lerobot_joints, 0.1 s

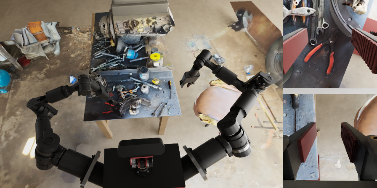R joints -45 29 63 -99 75 94 48, 544 -367 130, 21 -1 -98, 0 -100 1, 39. L joints 24 51 -43 -104 -77 85 -9, 453 182 161, 12 -31 -94, -94 -34 -1, 65. Camera -162 -6 1271, 50 -1 -87, -7 -100 -2
{"right_j1.pos": -45.3, "right_j2.pos": 28.5, "right_j3.pos": 63.3, "right_j4.pos": -99.3, "right_j5.pos": 74.7, "right_j6.pos": 93.7, "right_j7.pos": 48.5, "right_grip.pos": 45, "left_j1.pos": 23.9, "left_j2.pos": 50.5, "left_j3.pos": -43.1, "left_j4.pos": -104.1, "left_j5.pos": -77.2, "left_j6.pos": 84.5, "left_j7.pos": -8.6, "left_grip.pos": 76}

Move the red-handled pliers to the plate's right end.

{"right_j1.pos": -45.3, "right_j2.pos": 28.5, "right_j3.pos": 63.3, "right_j4.pos": -99.3, "right_j5.pos": 74.7, "right_j6.pos": 93.7, "right_j7.pos": 48.5, "right_grip.pos": 47, "left_j1.pos": 32.4, "left_j2.pos": 44.5, "left_j3.pos": -48.9, "left_j4.pos": -104.9, "left_j5.pos": -78.9, "left_j6.pos": 82.2, "left_j7.pos": 1.1, "left_grip.pos": 84}
